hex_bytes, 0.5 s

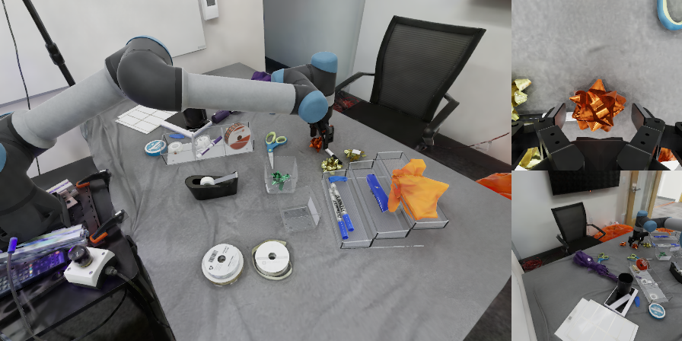R 193 584 783, 4 100 2, -32 -1 95, 76. Camera 613, -4 67 74, 100 6 0

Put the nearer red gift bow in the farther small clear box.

8008008007F87FD7F8FFF
